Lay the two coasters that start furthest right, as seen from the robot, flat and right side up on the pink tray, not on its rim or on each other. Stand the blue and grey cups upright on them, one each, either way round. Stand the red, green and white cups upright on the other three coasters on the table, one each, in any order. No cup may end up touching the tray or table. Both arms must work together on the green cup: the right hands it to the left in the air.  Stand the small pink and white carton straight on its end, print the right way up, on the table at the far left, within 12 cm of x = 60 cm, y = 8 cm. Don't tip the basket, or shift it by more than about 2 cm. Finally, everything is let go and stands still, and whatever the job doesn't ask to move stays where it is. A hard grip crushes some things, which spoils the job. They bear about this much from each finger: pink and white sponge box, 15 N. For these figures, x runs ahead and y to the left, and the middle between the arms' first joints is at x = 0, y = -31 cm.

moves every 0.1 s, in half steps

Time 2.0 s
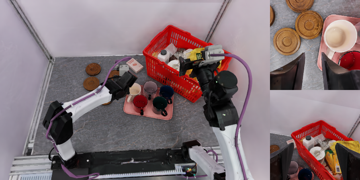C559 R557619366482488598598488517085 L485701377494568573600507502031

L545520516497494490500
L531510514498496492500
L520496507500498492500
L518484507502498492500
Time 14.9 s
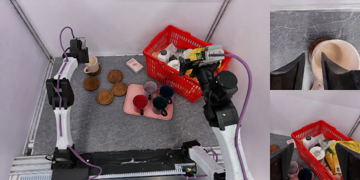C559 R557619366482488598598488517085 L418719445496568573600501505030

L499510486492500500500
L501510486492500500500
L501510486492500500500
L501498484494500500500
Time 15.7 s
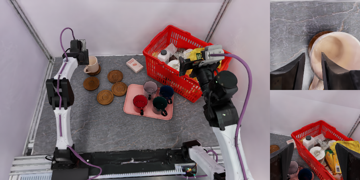C559 R557619366482488598598488517085 L418721441496573568600501504030

L501386484506500500500
L503378490510500501500
L504382494512500501500
L512404493512500501500
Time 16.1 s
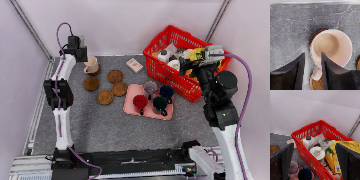C559 R557619366482488598598488517085 L418711439497573569600501504030

L522420493512502501500
L548428495514504501500
L572430494518508501500
L609438490522512499540
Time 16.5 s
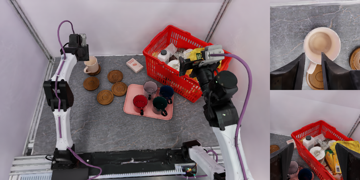C559 R557619366482488598598488517085 L425707437499572570600501500036

L633442491530514498540
L648452496536514496540
L654458500540514496517
L652468502542510494512
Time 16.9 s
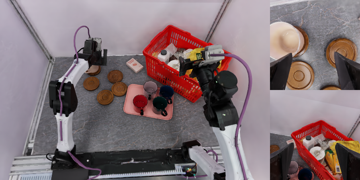C559 R557619366482488598598488517085 L448709431508567574599501488083

L646478502542508494500
L640488500540506492500
L638492499538504492500
L638498501537502490500
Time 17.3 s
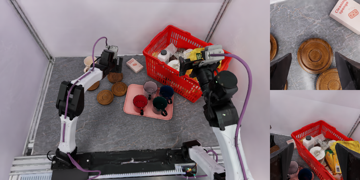C559 R557619366482488598598488517085 L472715426516559579598502479084

L638510501535500490500
L626528505527498491500
L610558506518496493500
L582570510510494497500
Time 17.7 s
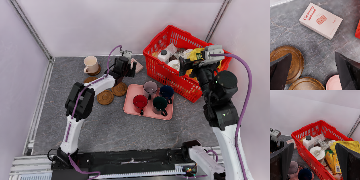C559 R557619366482488598598488517085 L491718424521551584597502474084

L563556519510492497500
L542520530514492495500
L532492536517492491500
L520478533517492491500
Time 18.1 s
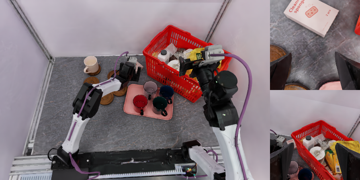C559 R557619366482488598598488517085 L497729423520552583596504474084

L514478529515492491500
L513484523510494493500
L511490519508494494500
L511490519508494494500
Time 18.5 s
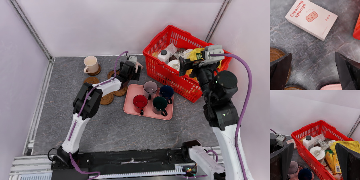C559 R557619366482488598598488517085 L498727425521550584597503475084

L511492517508494494500
L509494515506496496500
L508496508504498498500
L506494504
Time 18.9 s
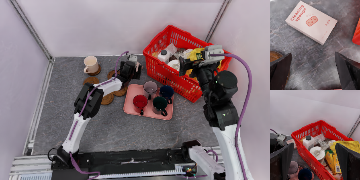C559 R557619366482488598598488517085 L499727427519547586597502477084

L504494502
hold
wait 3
L502506504
L506512508
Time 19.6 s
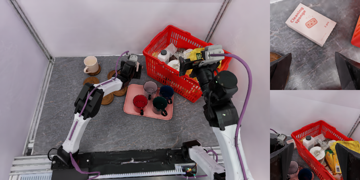C559 R557619366482488598598488517085 L500726427520546587597502477084

L511530521
L512550531
L508560532
L502560528
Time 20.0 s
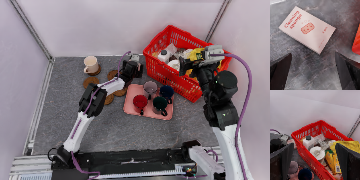C559 R557619366482488598598488517085 L503732432520545587597501477084

L497544520
L495524516
L493510510
L492508504
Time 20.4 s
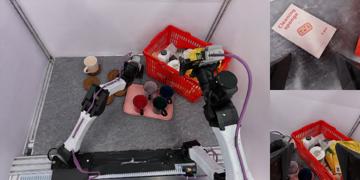C559 R557619366482488598598488517085 L504735434520544587597501477084

L484510503
L478514505496500504500
L463514510496500508500
L449512515497500510500
L437510517497500512500
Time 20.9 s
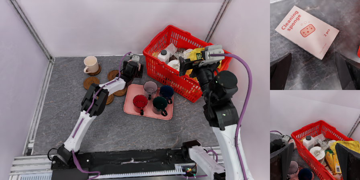C559 R557619366482488598598488517085 L502734436519544588598502478084

L429510514497500512500
L429510510497502512500
L432506504497504512500
L434492506499504514500
